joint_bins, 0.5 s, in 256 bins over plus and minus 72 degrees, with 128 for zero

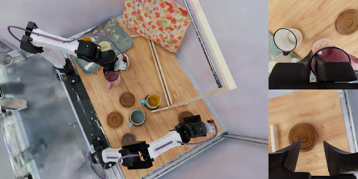R joints -10 128 101 -18 3 3, 564 -415 70, 68 -17 -72, -25 -97 -1, 67. L joints -36 87 70 -40 -4 3, 295 102 150, 47 -28 -84, -61 -79 -7, 8. Camera 253 -221 931, 11 20 -97, 89 -46 0

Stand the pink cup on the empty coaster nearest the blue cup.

128 128 128 128 128 128 192 114 155 155 128 128 124 0
